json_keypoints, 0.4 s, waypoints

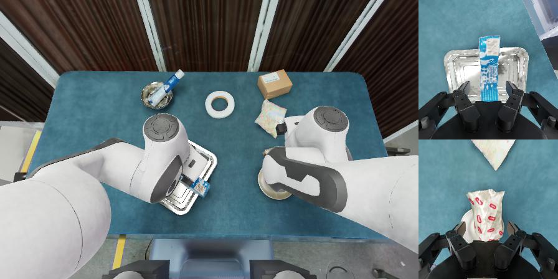R 400 -256 86, 0 0 -100, 13 -99 0, 85. L 370 86 103, -1 0 -100, -83 55 0, 73. Camera 179 -8 831, 38 0 -92, 0 -100 -1
{"right": {"points": [399.3, -255.8, 205.5, 393.1, -204.0, 85.4, 406.7, -308.1, 85.6]}, "left": {"points": [370.8, 86.3, 222.8, 331.4, 111.5, 102.9, 408.7, 60.2, 102.7]}}

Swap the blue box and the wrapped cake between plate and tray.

{"right": {"points": [400.3, -254.5, 156.2, 393.4, -203.1, 35.9, 407.3, -307.2, 36.5]}, "left": {"points": [367.2, 87.8, 174.6, 327.8, 112.7, 54.8, 405.7, 63.7, 54.4]}}
